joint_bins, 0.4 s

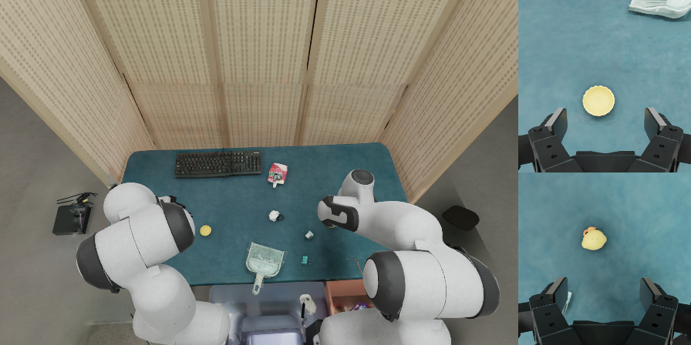R joints 10 -6 -12 -153 -2 148 -13, 421 -260 133, 1 0 -100, -53 -85 -1, 64. L joints -3 6 35 -144 -45 121 105, 378 348 111, 7 -62 -78, -100 -9 -1, 70. Camera -89 45 1193, 57 2 -82, 5 -100 1

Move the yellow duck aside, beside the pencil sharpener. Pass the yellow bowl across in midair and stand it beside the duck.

127 146 130 135 135 139 96 192 136 153 121 138 105 113 148 210
